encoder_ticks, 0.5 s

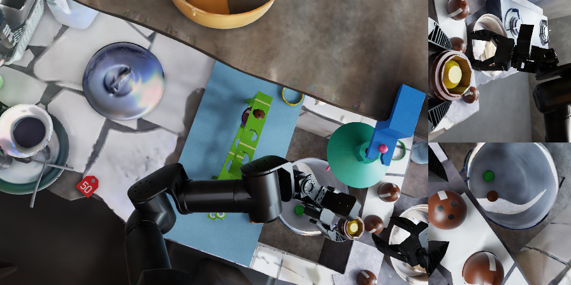R joints 25 -50 -13 -124 0 44 62, 339 -342 239, 28 41 -87, 83 -56 0, 72. L joints -37 23 -52 -123 20 53 -49, 297 -164 395, -19 -85 -49, -98 21 1, 60. Camera 217 299 1380, 16 -7 -98, 33 -94 12
2332,1484,1895,634,2051,2553,2759,72,1627,2308,1458,644,2276,2652,1486,60

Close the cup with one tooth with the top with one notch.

2311,1498,1938,647,2061,2557,2731,72,1627,2308,1458,644,2276,2652,1486,18
